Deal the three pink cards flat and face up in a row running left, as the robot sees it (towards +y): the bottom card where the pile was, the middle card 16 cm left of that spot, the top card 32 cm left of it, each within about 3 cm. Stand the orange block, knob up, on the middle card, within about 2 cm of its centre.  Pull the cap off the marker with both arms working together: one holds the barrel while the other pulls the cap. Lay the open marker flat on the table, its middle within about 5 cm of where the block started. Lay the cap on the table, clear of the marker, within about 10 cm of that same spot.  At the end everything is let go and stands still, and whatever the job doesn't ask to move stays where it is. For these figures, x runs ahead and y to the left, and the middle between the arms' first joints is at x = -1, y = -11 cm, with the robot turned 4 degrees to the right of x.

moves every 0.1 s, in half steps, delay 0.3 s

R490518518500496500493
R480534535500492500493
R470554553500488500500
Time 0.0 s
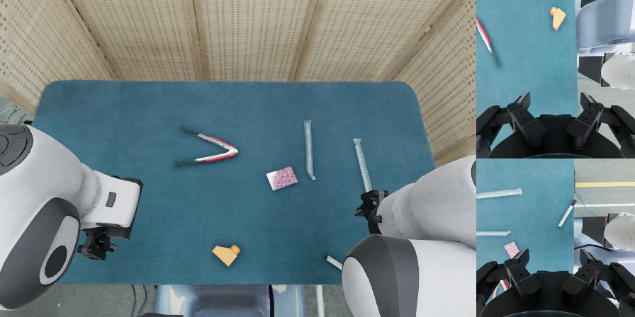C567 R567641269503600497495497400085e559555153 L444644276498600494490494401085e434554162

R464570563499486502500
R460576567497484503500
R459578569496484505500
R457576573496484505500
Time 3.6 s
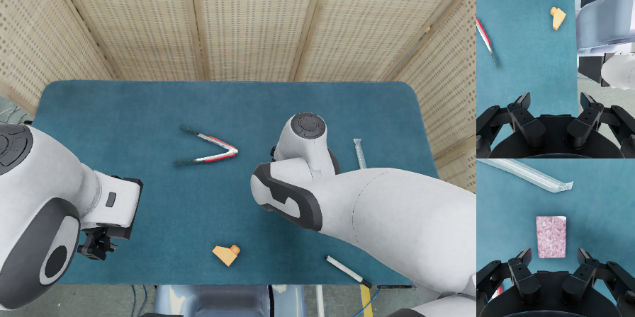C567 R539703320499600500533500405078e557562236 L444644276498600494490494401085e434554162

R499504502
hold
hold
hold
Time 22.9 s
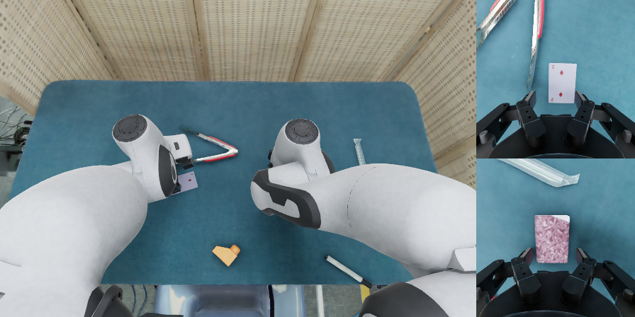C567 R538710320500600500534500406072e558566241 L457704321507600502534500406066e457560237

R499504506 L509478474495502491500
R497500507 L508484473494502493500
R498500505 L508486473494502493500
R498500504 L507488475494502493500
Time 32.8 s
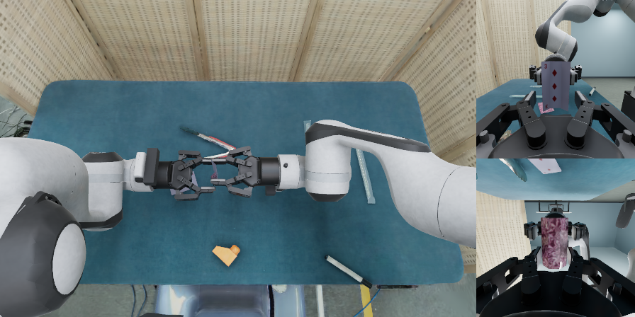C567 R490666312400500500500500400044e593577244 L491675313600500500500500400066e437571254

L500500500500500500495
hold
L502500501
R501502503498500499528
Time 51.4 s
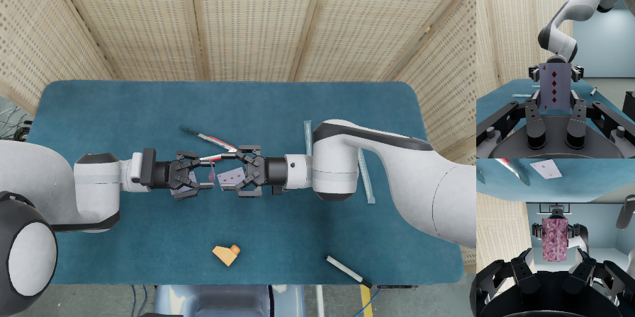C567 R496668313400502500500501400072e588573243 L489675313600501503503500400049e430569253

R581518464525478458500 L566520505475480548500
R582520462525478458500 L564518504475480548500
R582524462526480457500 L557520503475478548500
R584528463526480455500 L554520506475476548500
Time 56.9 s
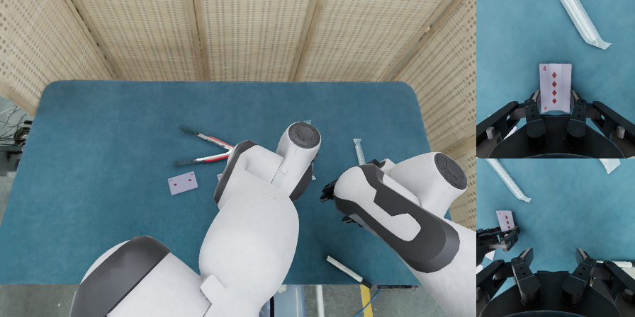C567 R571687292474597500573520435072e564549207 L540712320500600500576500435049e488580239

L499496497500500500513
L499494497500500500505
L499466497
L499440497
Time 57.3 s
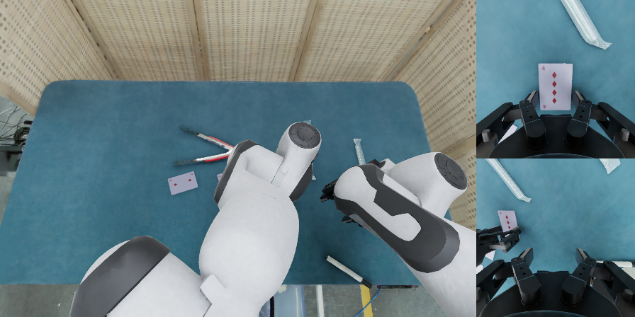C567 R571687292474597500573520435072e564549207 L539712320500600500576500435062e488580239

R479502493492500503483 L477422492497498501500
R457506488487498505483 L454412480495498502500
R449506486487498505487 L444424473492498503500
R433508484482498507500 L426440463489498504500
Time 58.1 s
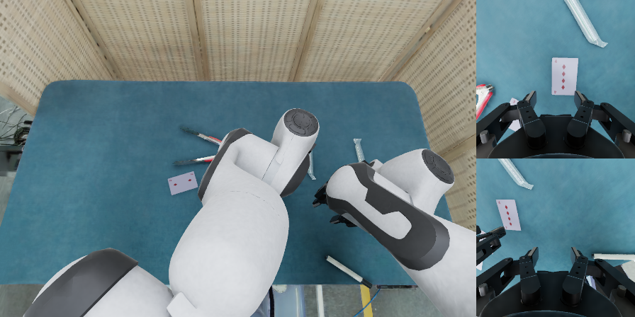C567 R564688290470595494574519435055e564549208 L533699321499600501577501436065e482572235

R430512480477498507500 L420468458490504502500
R418512477473498508500 L409464458488504503500
R437510483481500505500 L428468464488504501500
R433512484479498504500 L426466463489504500500
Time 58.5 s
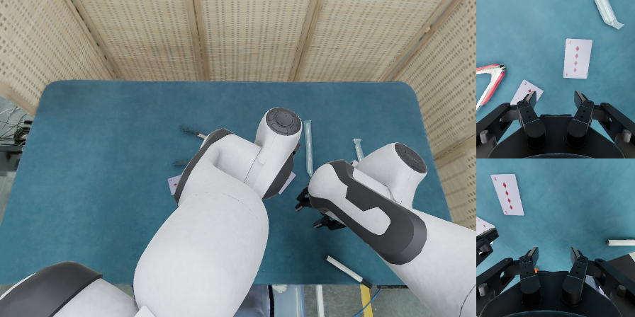C567 R552689287466593484574516434055e564550211 L522696318496600499579502438065e477567233

R428512479476498505500 L423466462489504500500
R416512477473498508500 L411466459488504501500
R437510483481498505500 L431470463491506500500
R435510485480498506500 L429468462489506500500
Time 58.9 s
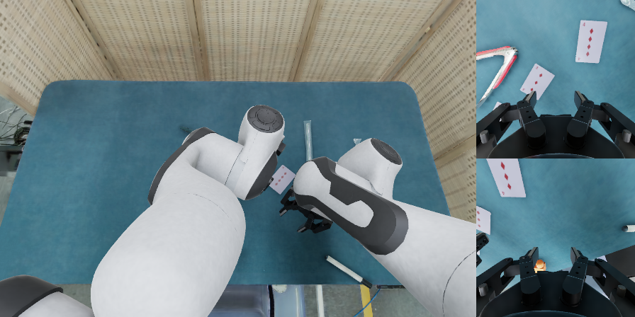C567 R541691284462589475574512434055e565551215 L511693315494600496579502439065e472563230

R429510482478498506500 L424466460489504500500
R416512478473498508500 L414464458489504500500
R435508485478498506500 L433470464492504499500
R432512486478498506500 L429468462490504498500
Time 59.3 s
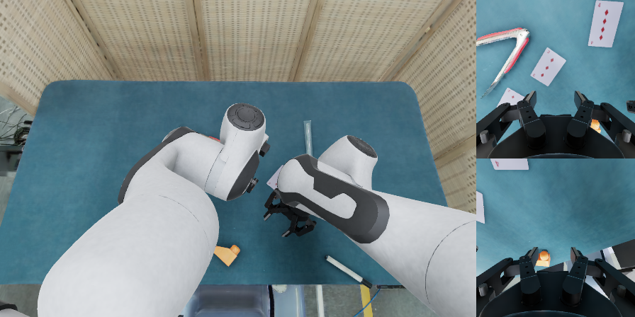C567 R532692282460585467574509434055e566553220 L501691313492600494580502440065e467559228

R428512484478498506500 L425466461490504498500
R418514482475498507500 L413464460489504500500
R437510485481500505500 L435470465490506498500
R454518491485500504500 L431468463490506498500
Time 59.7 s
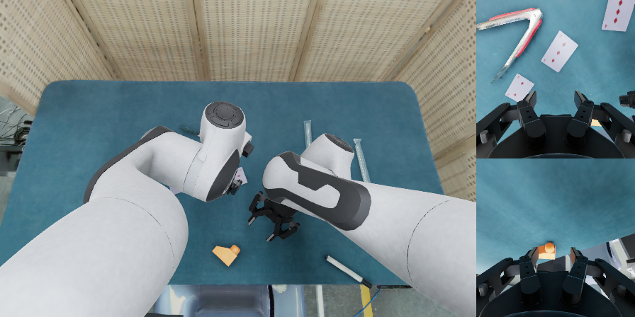C567 R520694278457579457575505434055e568557227 L489687310490599491581502441065e460555226

R471526496488500501500 L427468462490504498500
R479532497490502502500 L417466459489504500500
R487526501494500499500 L436470466492504499500
R492520503 L433468464492504499500
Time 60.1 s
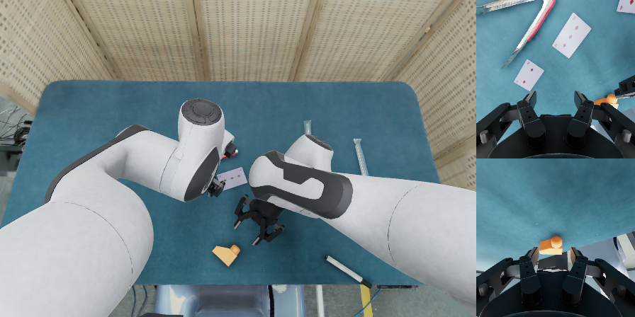C567 R511697276455574450576502435055e568561234 L478684307489599489581502441065e454553223

R498512505 L429468462490504498500
R502506505 L417466459490504498500
R505504504 L437472464491504496500
R505504504501500494500 L435470463491504496500
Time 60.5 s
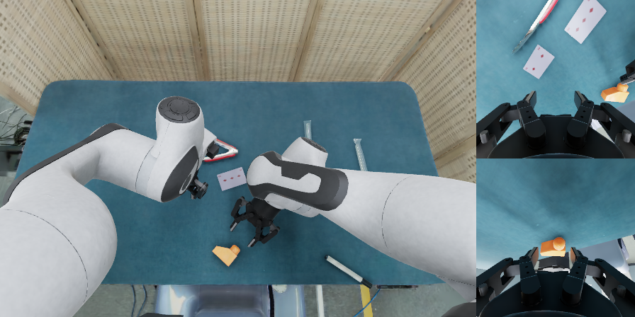C567 R508700275453571447576502434055e570564238 L467681305487598486581503442065e448551220

R505504504 L432468461490504498500
R504502502 L419466460490504498500
L438472466493506497500
L436470466493504497500
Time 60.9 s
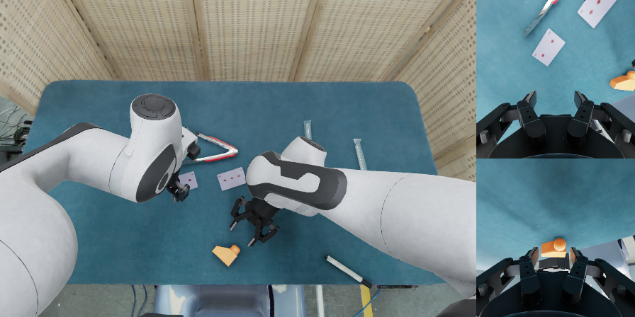C567 R508700275454571448576501435055e570564238 L456678302486598483582502443065e442549217

L431470463493504497500
L421468461490504498500
L441472465493506497500
L436472466493504497500
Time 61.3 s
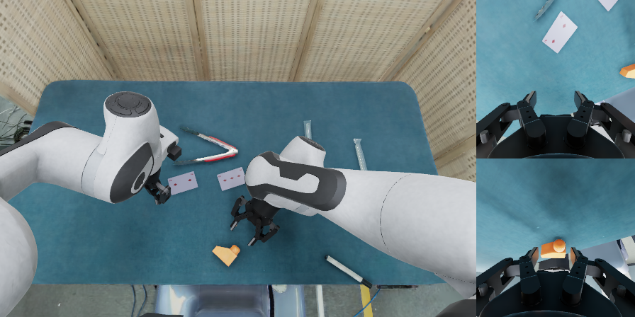C567 R509701276454572448576500435055e570564238 L446675300484597481583503444065e437548213

L433470464491504496500
L421468461490504498500
L440474467493504497500
L440472467493504497500
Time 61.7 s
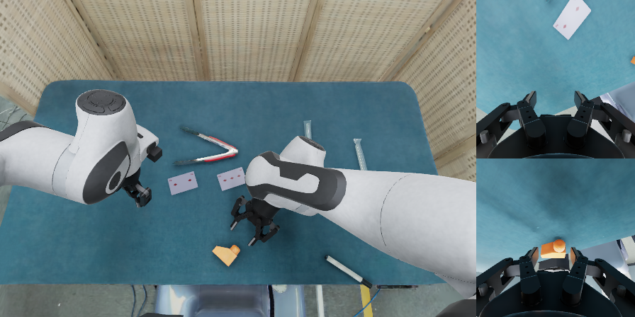C567 R509701276454572448576500434055e570564238 L436672297482596479583503444065e433548210

L443474466493506497500
L441474465493506497500
L446476468493506497500
L460480472493504495500
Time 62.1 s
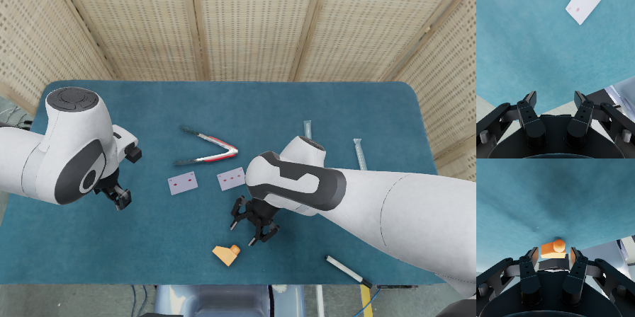C567 R509701276454572448576500434055e570564238 L424669294481595476584503445065e429548206

L470482474493504495500
L475484476493506495500
L477484479493506495500
L478484480493506495500
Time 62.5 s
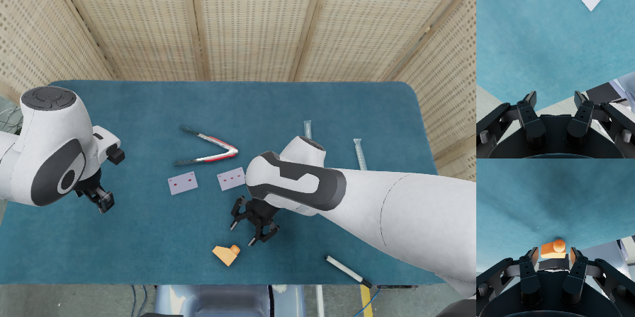C567 R509701276454572448576500434055e570564238 L416667292480595474584503446065e426548204

L480484480495506496500
L479484482495506496500
L481484483495506496500
L484484482494506493500
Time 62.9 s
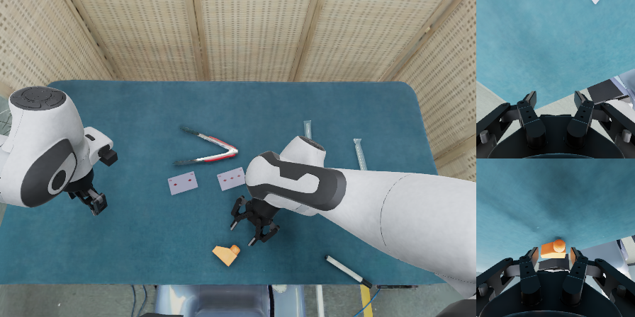C567 R509701276454572448576500434055e570564238 L412666291480594473584503446065e426548203

L488486484496506494500
L493486486496506494500
L497486488496506494500
L499488487495506496500
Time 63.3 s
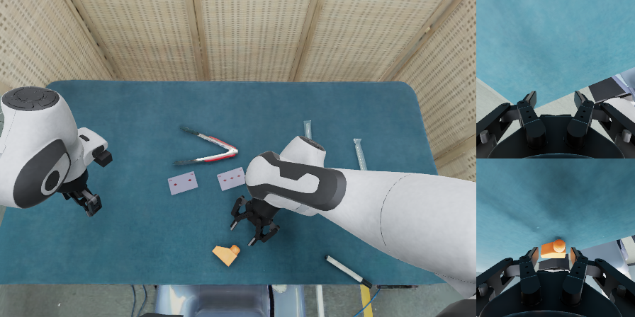C567 R509701276454572448576500434055e570564238 L410665290479594473584503446065e425548202

L499488487495506496500
L499488488495506496500
L500490491498504495500
L500492496
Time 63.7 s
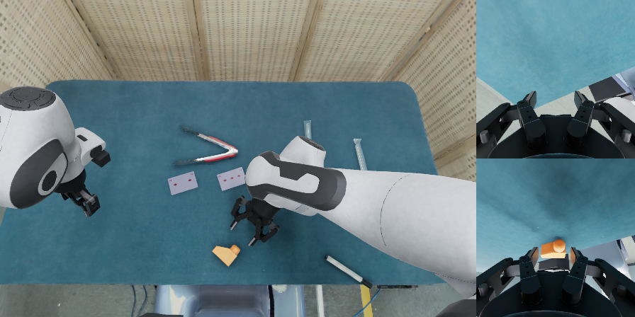C567 R509701276454572448576500434055e570564238 L409665290479594473584503446065e425548201

L500496496
hold
hold
L504504500
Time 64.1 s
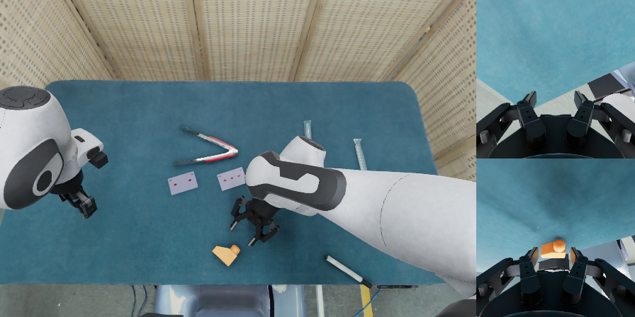C567 R509701276454572448576500434055e570564238 L409664288480594472583501444065e424548200

L504504500
L504504500
L504504500
L504504500
L504504502
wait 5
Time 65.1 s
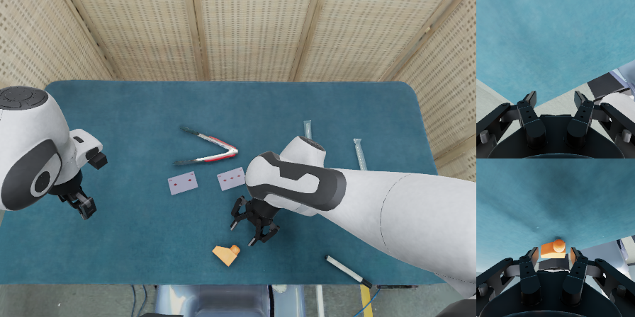C567 R509701276454572447576500434055e570564238 L409663288481594472583500444065e424548199

hold
R495512487
R490522478500498500500
R486530472
R484526476
R483524479501496503500
R485520485 L498498504
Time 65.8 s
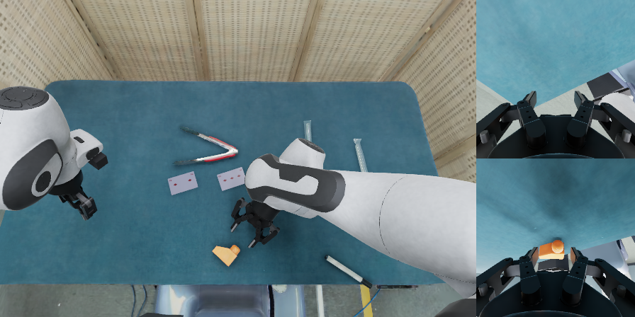C567 R509702274455572447576499434055e570564239 L409664288481594472583500444065e424548200

R486516487
R486516487
R487514490
R486514492
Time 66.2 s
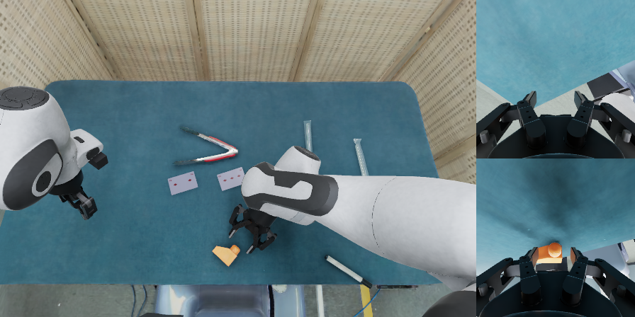C567 R507705270455572446576499435055e570565240 L409664288481594472583500444065e424548200

R484514491
R485512494
R486508496
R487504499
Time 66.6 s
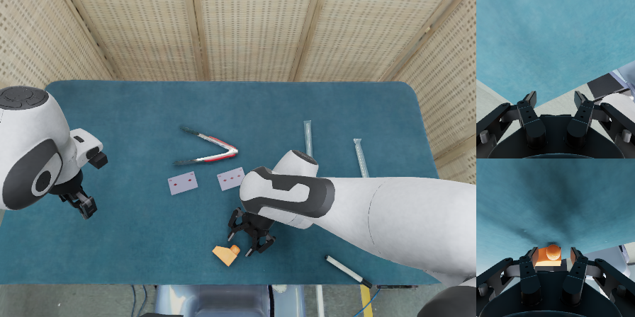C567 R507707269456572446576499436055e570566241 L409664288481594472583500444065e424548200

R489502500
R490500502
R491500500
R494500499
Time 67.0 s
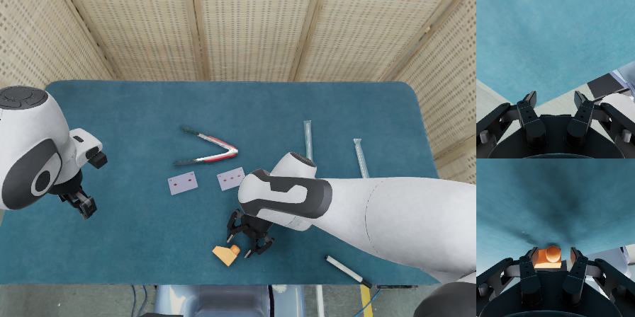C567 R506709268456572446577499436055e569567242 L409664288481594472583500444065e424548200

hold
hold
hold
hold
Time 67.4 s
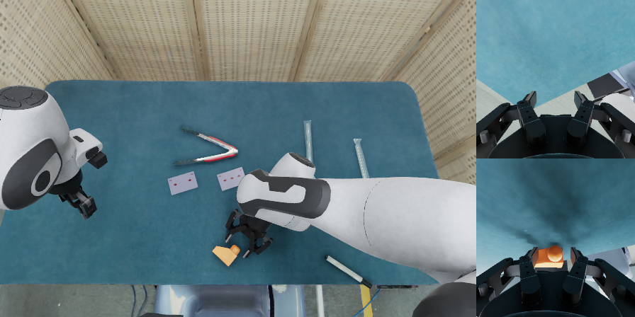C567 R505709268455572447577500436055e569567242 L409664288481594472583500444065e424548200

R502500501500498500460
R502500501500498500460
R502500501500498500460
R502500501500500500460
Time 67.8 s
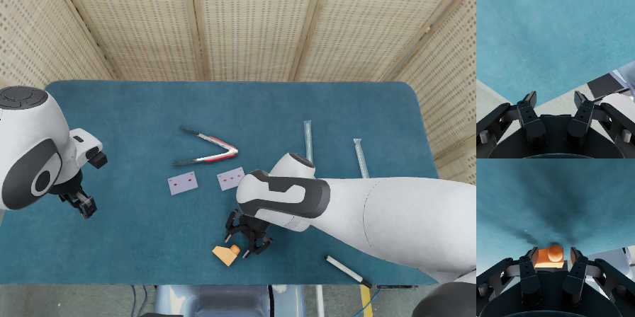C567 R505709268455572447577500436053e569567242 L409664288481594472583500444065e424548200

R502500501498500499469
R502500501498500499475
R502500501498500499475
R502500501498500499475
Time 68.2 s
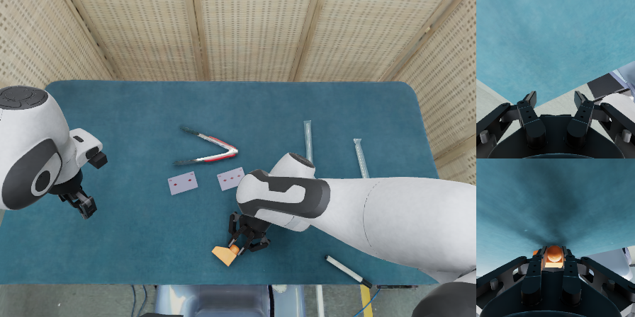C567 R505709268455572447577501436025e569567242 L409664288481594472583500444065e424548200

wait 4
R502476501
R502454501
R500432509505500493490
R503416519510502487490
R502424531521506477490
R502440540528510466490
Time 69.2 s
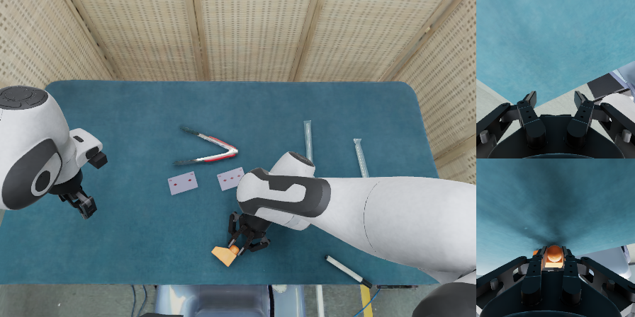C567 R505707268455571446577500437025e569566241 L409664288481594472583500444065e424548200

R501458542533510460490
R504474541537510455490
R506482542539510456490
R509484543539510456490
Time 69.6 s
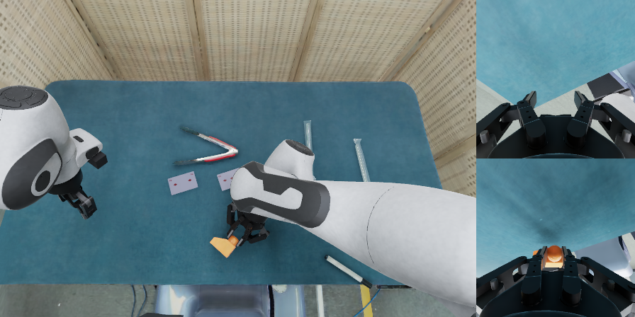C567 R504699275461579453576498435025e565560234 L409664288481594472583500444065e424548200

R512484547539512456490
R511484549539512456490
R509482550540512459490
R506480551540512459490
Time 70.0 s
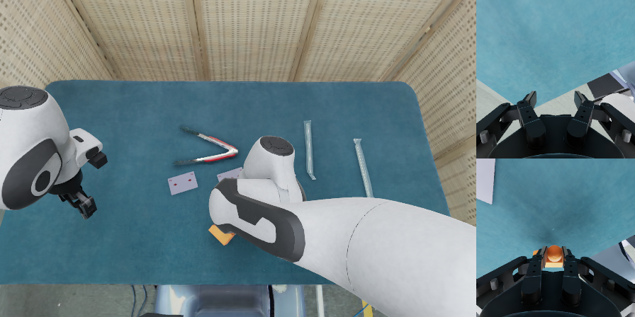C567 R503697282477592468572494431025e558557228 L409664288481594472583500444065e424548200

R503478554539512460490
R501476557538512462490
R498474560540512463490
R496474559538512464490
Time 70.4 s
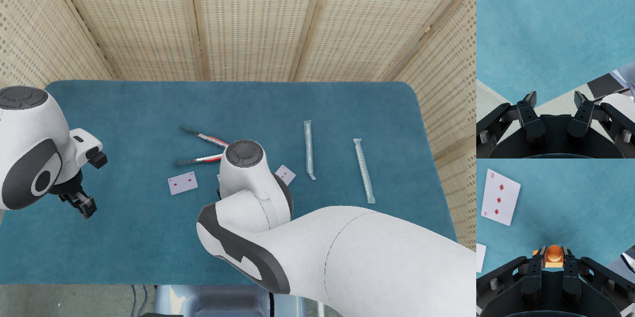C567 R504696290498599486568491427025e554556225 L409664288481594472583500444065e424548200

R495478557536512463490
R492482558536514463490
R491486561536514463490
R491488561536514463490
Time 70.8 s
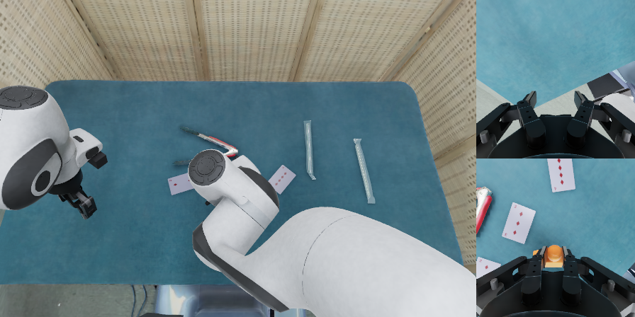C567 R505694298516599503564492423025e550556225 L409664288481594472583500444065e424548200

R490488563536512463490
R490488563536512463490
R487488564536512463490
R486490562535512465490
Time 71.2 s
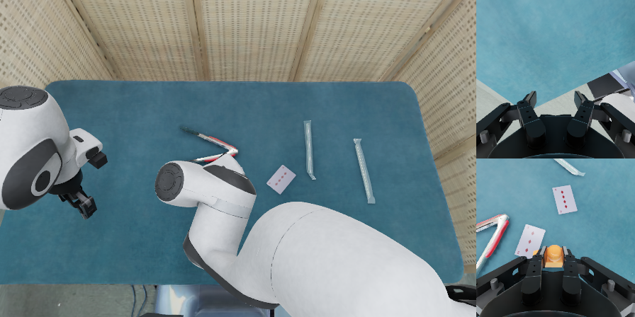C567 R505692306536591519558494419025e545558227 L409664288481594472583500444065e424548200

R486494546526510476490
R487508534517506486490
R491518525513504490490
R496520520510504493490
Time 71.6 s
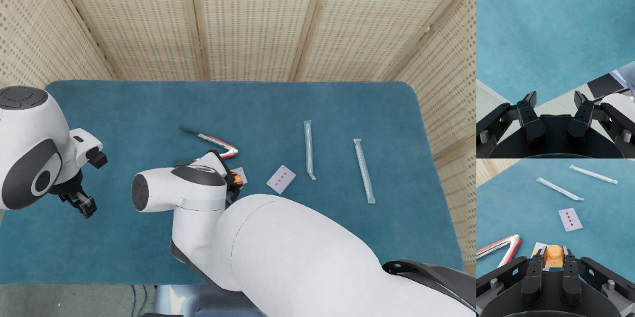C567 R505690315556576533553497415025e537564232 L409664288481594472583500444065e424548200

R494516513509504495490
R492514508506504496490
R491510505
R492510503
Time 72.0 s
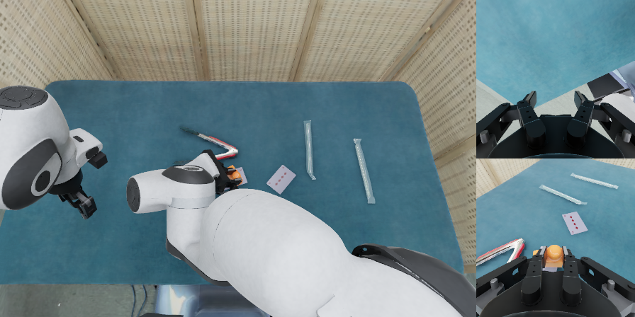C567 R505692318560571536552499415025e533568235 L409664288481594472583500444065e424548200

R492510503
R494510504
R492504503
R492500503
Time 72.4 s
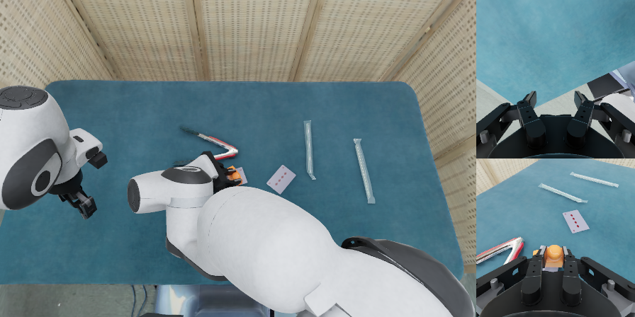C567 R504696318562570535551499414025e531570237 L409664288481594472583500444065e424548200

R492496503
R492492503
R493492501
R494494499
